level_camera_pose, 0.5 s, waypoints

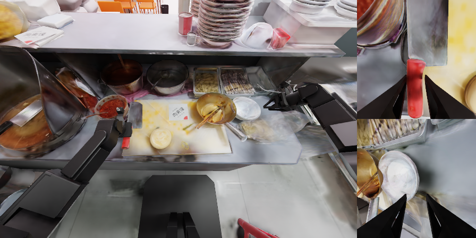R 492 489 364, -40 89 21, 91 41 2, 42. L -265 560 247, -2 96 29, 100 0 7, 38. Base. Camera 596, 1 86 51, 100 -1 0
R623622341460589521591541502042 L434640312498596529600500507038 B500500500

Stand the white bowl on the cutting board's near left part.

R623621341460589521591541502042 L436637308497597523600501509000 B499500499
